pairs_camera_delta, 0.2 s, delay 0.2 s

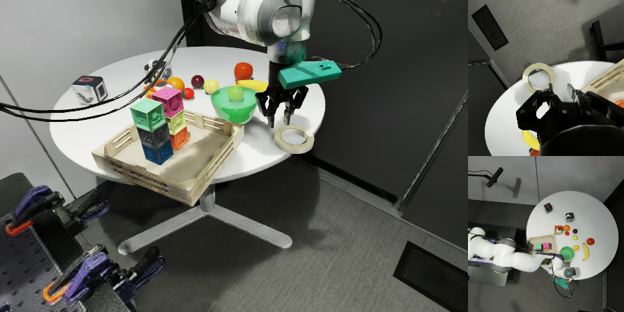R 119 -91 709, 1 77 64, -93 25 -27, 44. Camera 483, -1 -76 -65

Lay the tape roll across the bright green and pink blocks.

position x=+10 y=+14 z=+17 rotation rx=+0.9 ry=-1.9 rz=-1.2 grip=+1
